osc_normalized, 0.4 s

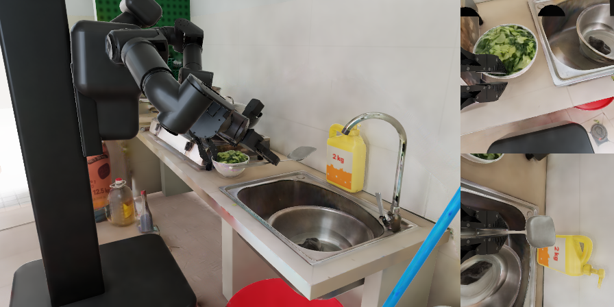R 460 -245 303, 76 8 -64, 10 -99 0, 11. L 323 13 252, 36 -8 -93, -91 20 -37, 18. Camera -194 -1249 709, 41 86 -30, 90 -43 0

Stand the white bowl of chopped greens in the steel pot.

[0.000, 0.000, 0.000, 0.000, 0.000, 0.000, 1.00, 0.012, -0.006, -0.034, 0.006, 0.001, 0.006, 1.00]
